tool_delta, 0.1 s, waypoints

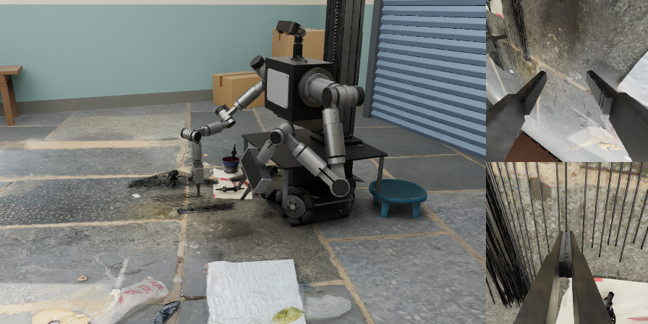R -226 899 1985, 0 100 1, -19 -1 98, 1. L -8 682 1525, -41 84 36, 31 50 -81, 46. Camera 937, 0 34 94, 100 0 0

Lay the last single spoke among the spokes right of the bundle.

R501506522500500499499 L502499502499500500501
